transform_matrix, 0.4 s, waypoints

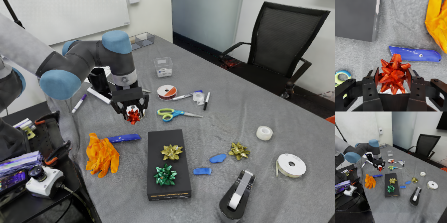R 451 -203 113, 0 0 -100, -92 38 0, 44. Camera 271 -725 601, 40 63 -67, 82 -58 -5
matrix: -0.383 -0.924 -0.003 0.451 -0.924 0.383 0.001 -0.203 0.000 0.003 -1.000 0.113; gripper: 0.044

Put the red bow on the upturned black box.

matrix: -0.521 -0.853 -0.003 0.496 -0.853 0.521 0.002 -0.321 0.000 0.004 -1.000 0.097; gripper: 0.041
